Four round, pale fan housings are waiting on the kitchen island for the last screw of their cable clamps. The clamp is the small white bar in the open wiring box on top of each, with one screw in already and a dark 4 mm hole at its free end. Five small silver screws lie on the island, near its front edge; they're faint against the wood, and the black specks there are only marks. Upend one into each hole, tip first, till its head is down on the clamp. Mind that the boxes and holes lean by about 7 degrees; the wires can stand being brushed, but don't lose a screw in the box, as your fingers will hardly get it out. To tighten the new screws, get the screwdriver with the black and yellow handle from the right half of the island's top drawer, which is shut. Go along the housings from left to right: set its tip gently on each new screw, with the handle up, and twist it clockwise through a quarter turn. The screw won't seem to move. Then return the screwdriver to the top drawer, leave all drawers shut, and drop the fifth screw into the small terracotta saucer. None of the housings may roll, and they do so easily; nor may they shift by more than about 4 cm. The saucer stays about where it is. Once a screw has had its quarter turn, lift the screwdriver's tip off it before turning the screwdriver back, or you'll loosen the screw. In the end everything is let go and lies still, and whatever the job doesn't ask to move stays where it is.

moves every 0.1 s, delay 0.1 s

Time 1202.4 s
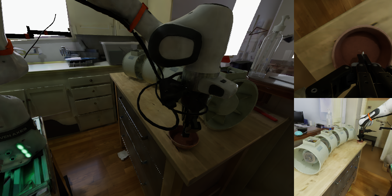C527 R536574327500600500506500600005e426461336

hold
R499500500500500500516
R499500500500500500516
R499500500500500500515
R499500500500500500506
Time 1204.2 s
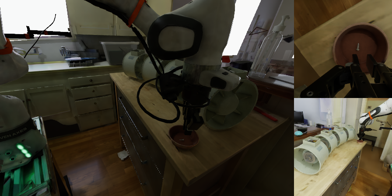C527 R536567327502600500506500600021e423459336

R475435500
R476443499
R481464499
R486483498499500503500
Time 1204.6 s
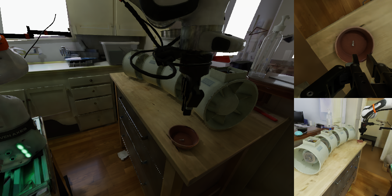C527 R532549327503600501506499600021e414454336

R490496498499500503500
R492502498499500504500
R493502498499500503500
R494501497499500503500
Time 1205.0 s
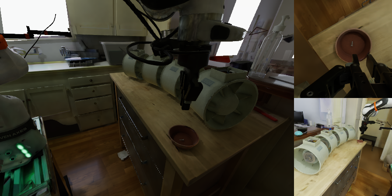C527 R530546328502600501506499600021e412453336

R495500497
R497500497
R499499497
R500499498
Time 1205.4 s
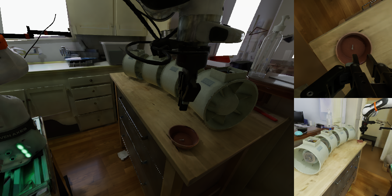C527 R529546327500600500505500600021e412453336

R501499499
hold
hold
hold
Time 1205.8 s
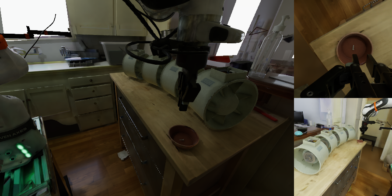C527 R529546327500600500505500600021e412453336

hold
hold
hold
hold
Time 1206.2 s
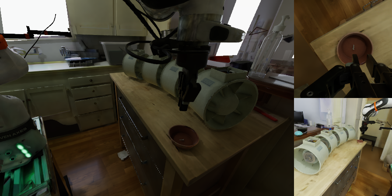C527 R529546327500600500505500600021e412453336

hold
hold
hold
hold
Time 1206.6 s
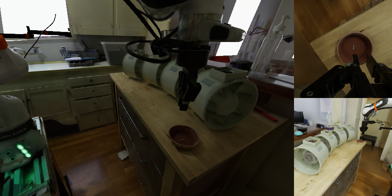C527 R529546327500600500505500600021e412453336

hold
hold
hold
hold
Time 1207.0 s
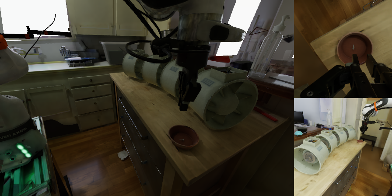C527 R529546327500600500505500600021e412453336

done
